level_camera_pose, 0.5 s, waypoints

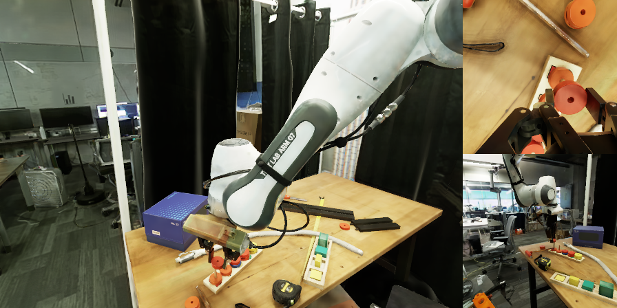R -56 442 517, -16 98 8, -92 -18 34, 36. Camera 527, -1 27 96, 100 5 0
R486610379484598508408482534036

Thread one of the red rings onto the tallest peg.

R484611381482598510408480535001
